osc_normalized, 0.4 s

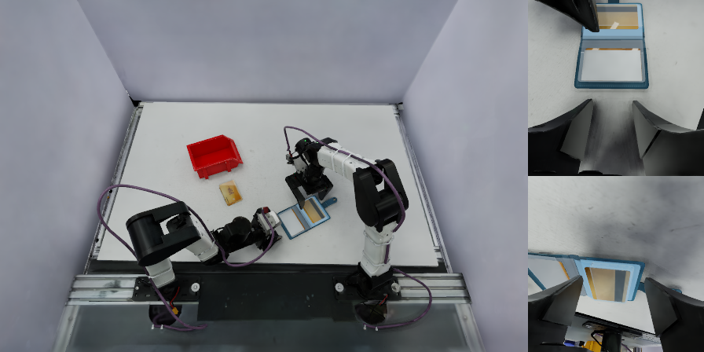R 289 -155 23, -4 9 -100, 47 -88 -10, 80. L 181 -29 22, 45 -82 -36, -88 -48 0, 50. Camera -164 9 946, 51 0 -86, 0 -100 0

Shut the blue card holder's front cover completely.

[-0.001, 0.002, 0.004, -0.003, -0.006, 0.002, -0.45, 0.000, 0.000, 0.000, 0.000, 0.000, 0.000, -0.06]
